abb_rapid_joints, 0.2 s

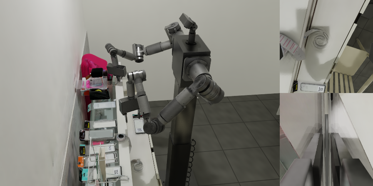R joints 154 -72 -123 -73 34 134 139, 474 -361 233, -11 -23 -97, -89 45 0, 6. L joints -132 -87 141 -115 -48 137 -8, 405 252 312, -3 8 -100, -94 -33 1, 80. Camera 495 1559 1407, -9 -82 -56, -99 10 0
T_ROB_R: MoveAbsJ [154.4,-72.0,-123.0,-73.4,34.0,133.8,138.7], vmax, fine, tool0;
T_ROB_R: g_MoveTo 6.2;
T_ROB_L: MoveAbsJ [-132.0,-86.9,141.1,-115.4,-48.3,137.1,-7.8], vmax, fine, tool0;
T_ROB_L: g_MoveTo 79.7;

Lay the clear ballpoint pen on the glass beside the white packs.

T_ROB_R: MoveAbsJ [155.9,-72.1,-122.3,-74.1,34.4,136.1,138.7], vmax, fine, tool0;
T_ROB_R: g_MoveTo 3.2;
T_ROB_L: g_MoveTo 80.0;
